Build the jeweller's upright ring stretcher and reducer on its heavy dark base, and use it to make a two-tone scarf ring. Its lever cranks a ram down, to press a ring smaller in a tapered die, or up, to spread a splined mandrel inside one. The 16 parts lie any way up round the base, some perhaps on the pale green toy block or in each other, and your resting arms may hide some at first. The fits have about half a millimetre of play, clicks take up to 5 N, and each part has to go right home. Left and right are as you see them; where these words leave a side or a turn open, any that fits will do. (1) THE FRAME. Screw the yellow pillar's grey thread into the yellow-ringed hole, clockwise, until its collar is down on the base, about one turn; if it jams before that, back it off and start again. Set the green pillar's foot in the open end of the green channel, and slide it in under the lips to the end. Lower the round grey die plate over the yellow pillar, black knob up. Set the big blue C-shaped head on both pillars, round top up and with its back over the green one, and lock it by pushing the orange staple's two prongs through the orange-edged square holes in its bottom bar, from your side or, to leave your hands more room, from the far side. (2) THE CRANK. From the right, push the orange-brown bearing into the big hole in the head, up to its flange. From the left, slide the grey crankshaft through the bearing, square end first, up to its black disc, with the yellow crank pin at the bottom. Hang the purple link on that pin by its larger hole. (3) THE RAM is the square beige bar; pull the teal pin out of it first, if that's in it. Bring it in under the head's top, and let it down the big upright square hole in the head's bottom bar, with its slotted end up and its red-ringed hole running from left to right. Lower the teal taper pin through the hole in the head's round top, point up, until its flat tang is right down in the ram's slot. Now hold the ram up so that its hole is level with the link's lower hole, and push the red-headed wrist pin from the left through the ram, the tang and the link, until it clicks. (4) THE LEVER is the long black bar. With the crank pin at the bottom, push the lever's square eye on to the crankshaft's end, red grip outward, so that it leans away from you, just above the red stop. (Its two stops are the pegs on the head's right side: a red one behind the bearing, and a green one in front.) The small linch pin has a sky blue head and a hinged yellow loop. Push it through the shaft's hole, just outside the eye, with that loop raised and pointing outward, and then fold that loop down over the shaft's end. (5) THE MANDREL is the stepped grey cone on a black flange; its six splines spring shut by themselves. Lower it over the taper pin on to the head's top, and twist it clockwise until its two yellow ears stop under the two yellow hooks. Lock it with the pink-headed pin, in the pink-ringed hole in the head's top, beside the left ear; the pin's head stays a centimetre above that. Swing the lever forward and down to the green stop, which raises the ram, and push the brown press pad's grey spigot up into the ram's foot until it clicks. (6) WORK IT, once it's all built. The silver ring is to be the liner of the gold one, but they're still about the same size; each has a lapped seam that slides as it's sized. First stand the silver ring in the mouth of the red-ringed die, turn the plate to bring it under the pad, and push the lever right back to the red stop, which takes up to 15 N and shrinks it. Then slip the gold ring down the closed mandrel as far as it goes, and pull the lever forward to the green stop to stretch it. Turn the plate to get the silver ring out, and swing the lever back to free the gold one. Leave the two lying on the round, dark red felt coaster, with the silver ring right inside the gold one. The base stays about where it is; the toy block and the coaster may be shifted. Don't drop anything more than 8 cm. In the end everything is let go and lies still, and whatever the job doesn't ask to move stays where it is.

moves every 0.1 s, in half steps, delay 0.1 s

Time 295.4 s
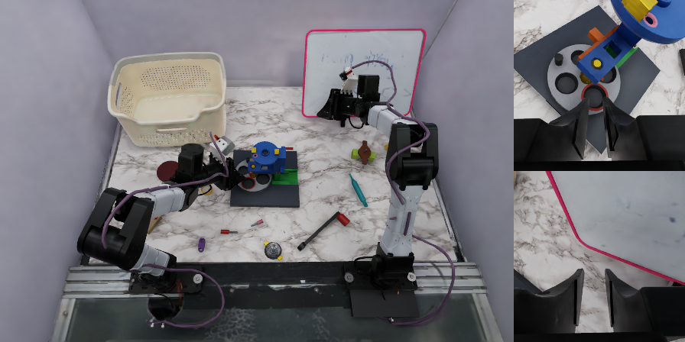C560 R562714433446557562584539537028 L493711369577539550563466430020

R595494491505490445500
R601496487502488442500
R602500478500484441500
R601504472496482439500
R600504465491478440500
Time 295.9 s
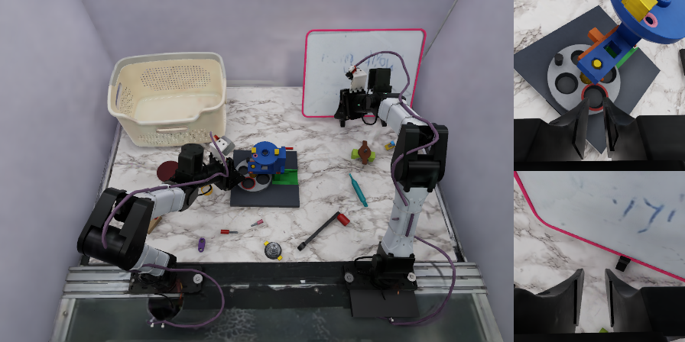C560 R580714430464572560590511542028 L493711369577539550563466430020

R599500463490476441500
R571498471492480459500
R565496471492480461500
R556494472491480467500
R556490475491480467500
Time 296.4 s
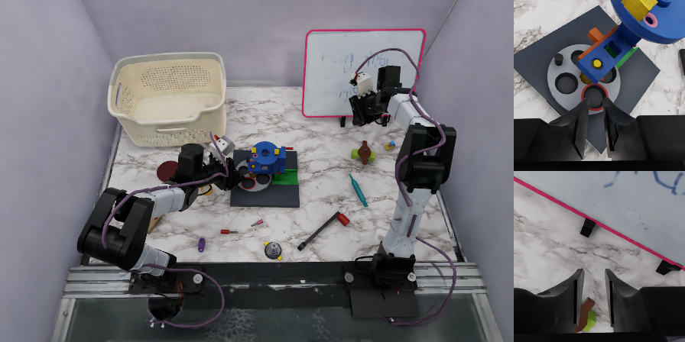C560 R593715424478583551585491551028 L493711369577539550563466430020

R543488484494484475500
R538488485495486479500
R531488488494486482500
R528488487496486484500
R527488490497488485500
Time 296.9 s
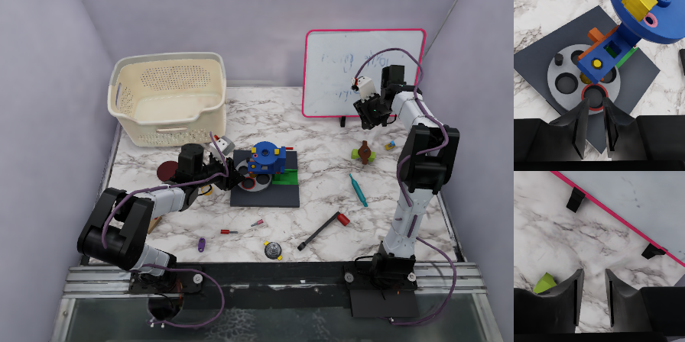C560 R600713421486588546580482558028 L493711369577539550563466430020

R525492490496490488500
R525492490496492488500
R524490493497492490500
R523488494497492490500
R516488498500492493500
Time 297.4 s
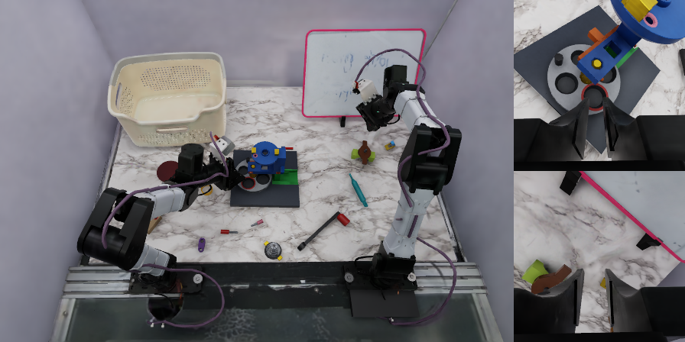C560 R603713418490590542576479562028 L493711369577539550563466430020

R511488502501494494500
R507490503
R505490504
R503490505
R503492505
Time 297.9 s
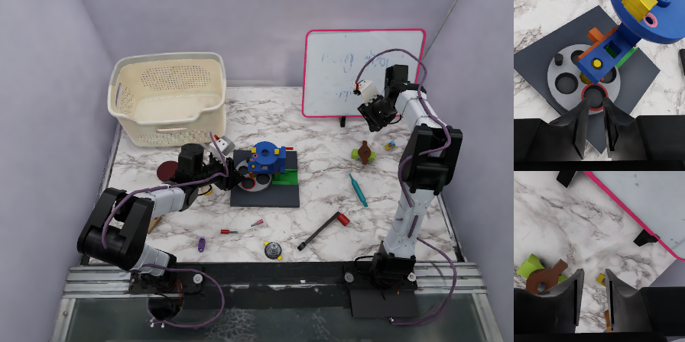C560 R604713418491590542574478563028 L493711369577539550563466430020

R503492505
R502494503
hold
hold
R521494485493492490500
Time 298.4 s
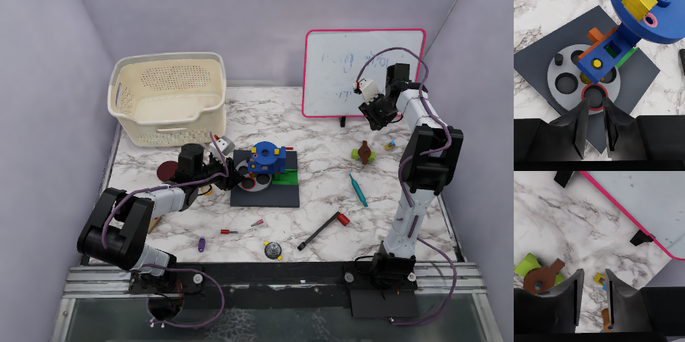C560 R605712419491590543574477564028 L493711369577539550563466430020

R545490467485482479500
R565482453477474468500
R576482441472470461500
R574480432468468462500
R569482428465464461500
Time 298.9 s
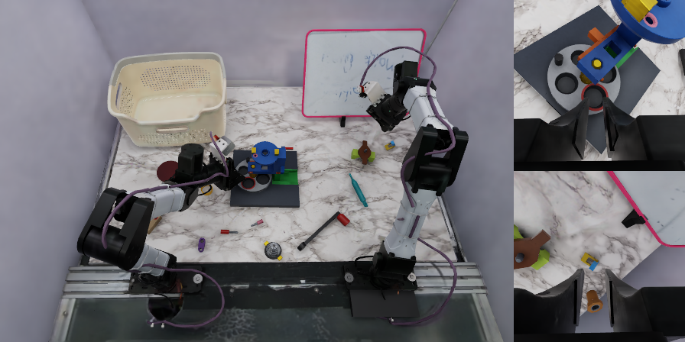C560 R615708413501594534561473574028 L493711369577539550563466430020

R566478428462462464500
R566476428460462465500
R562474426458460469500
R558474424456460470500
R556472423454458474500
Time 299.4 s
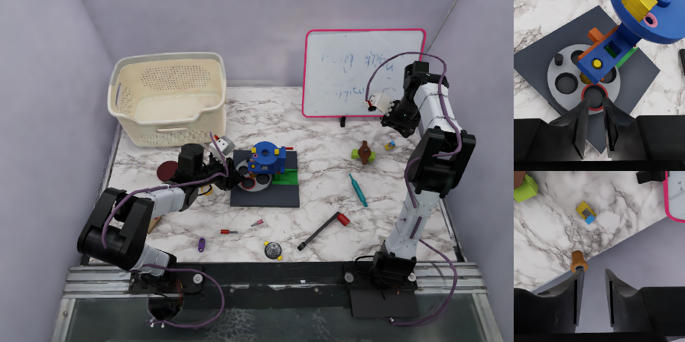C560 R627702402513598517539479590028 L493711369577539550563466430020

R553470423453458475500
R553498430458462479500
R551524437460468482500
R537536452469476488500
R525554463474484491500
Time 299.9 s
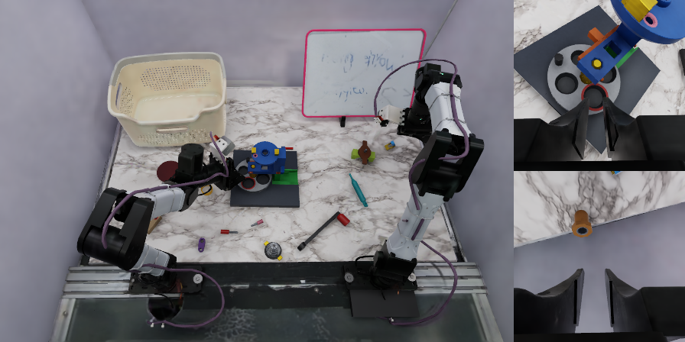C560 R637699393523597503518493598028 L493711369577539550563466430020

R515560477482490496500
R512562482486494498500
R511548487490498497500
R509544489492498499500
R508544487492500499500
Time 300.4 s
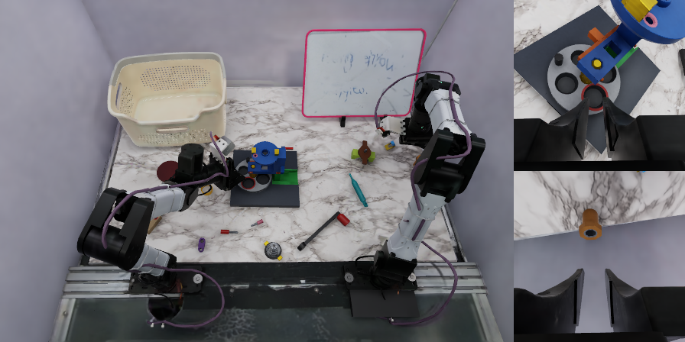C560 R639704392525597500514496599028 L493711369577539550563466430020

R506548484490500500500
R506548484490500500500
R506548484490500500500
R503548483490500500500
R503548483487500499500
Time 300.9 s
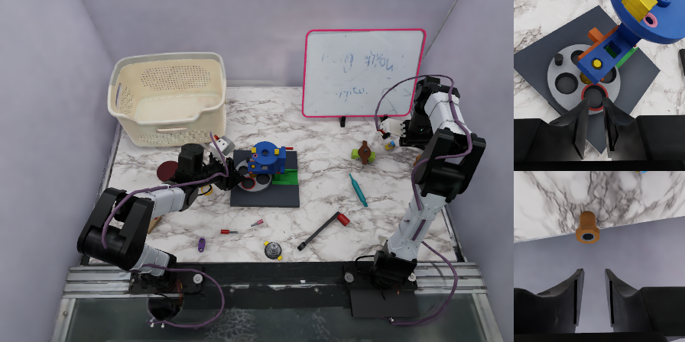C560 R640707392525597501514495599028 L493711369577539550563466430020

R502542482487500499500
R502538482487500499500
R500538480487500499500
R499538478486500500500
R499538478486500500500
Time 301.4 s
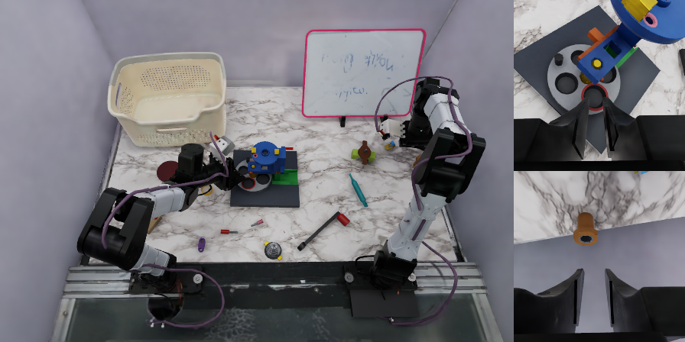C560 R640708392525597502514494599028 L493711369577539550563466430020

R499536478486500500500
R500534480488500501500
R500528486490500500500
R500520493493500500500
R500514500
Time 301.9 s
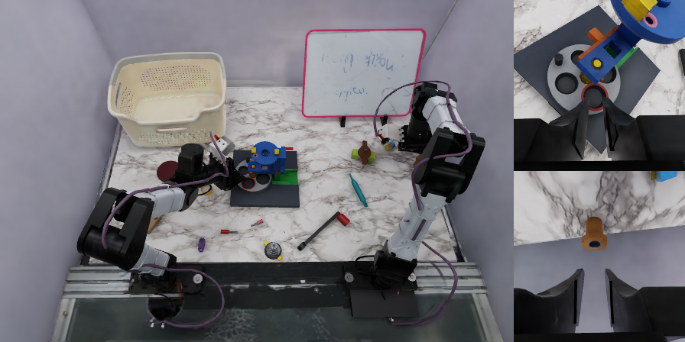C560 R640712389526597497514499599028 L493711369577539550563466430020

R498508501
hold
R500496503
R500496503
R500496503
R500496503
R500496503
R500496503
R500496503
R500496503
R500496503
R502512503503502500525
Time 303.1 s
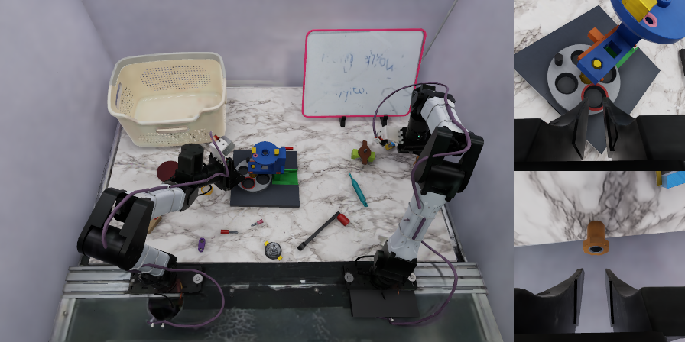C560 R641713389525597496514501599028 L493711369577539550563466430020

R505526504503502500525
R506528501501502502519
R505538497
R504542492
R506544491
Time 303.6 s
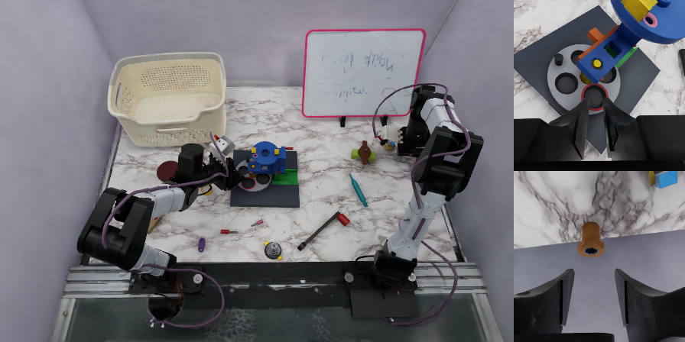C560 R641715391526596498514498599053 L493711369577539550563466430020

R505544489
R503536490
R503534490
R503534490
R503536490
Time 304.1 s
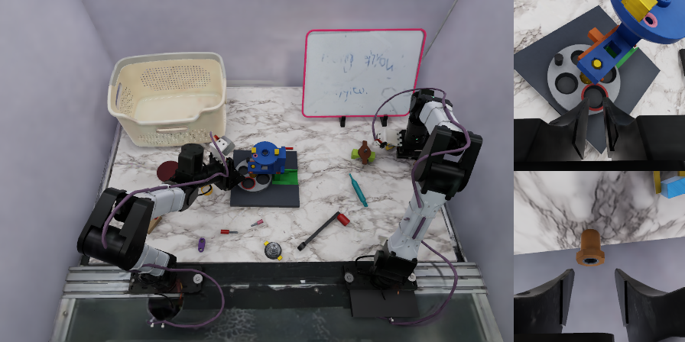C560 R642719391526596498514498599053 L493711369577539550563466430020

R501534487
R499528488495500503500
R499522488
R499520488
R498520487495502503500
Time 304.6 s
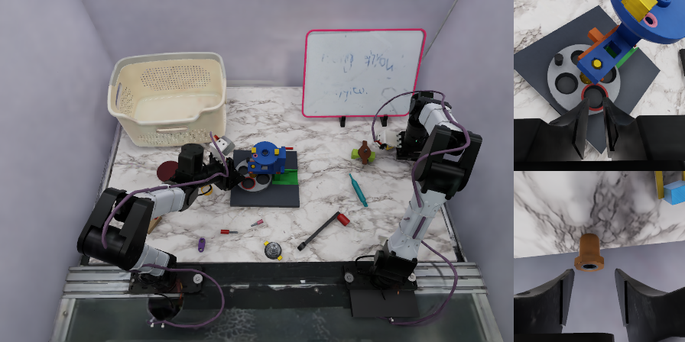C560 R643721391526596498514498599053 L493711369577539550563466430020

R496518488495502503500
R497512492
R498506497
hold
hold
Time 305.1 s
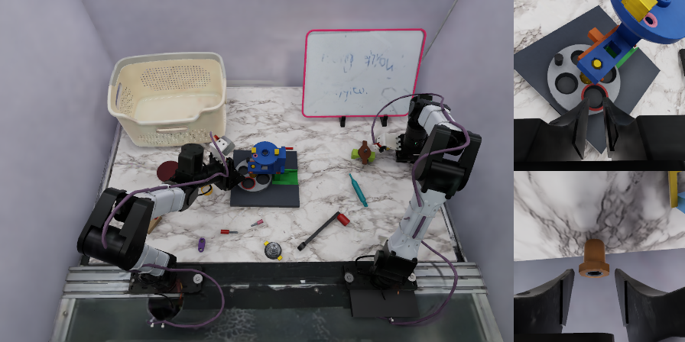C560 R643723390526597496514500599053 L493711369577539550563466430020

R500500500501500502460
R500500500501500502460
R500500500501500502460
R498500501501500502465
R497500500501500502465
